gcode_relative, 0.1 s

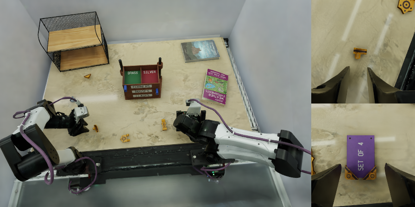R 166 -214 57, 75 -5 -66, -6 -100 2, 79. L 177 280 60, 21 -69 -70, -93 -36 7, 31. Camera -166 -35 902, 47 -3 -88, -8 -100 -1

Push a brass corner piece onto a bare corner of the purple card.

T2 G91 G1 X0.0 Y0.0 Z0.0 A-0.1 B-0.3 C-0.2 S29.9
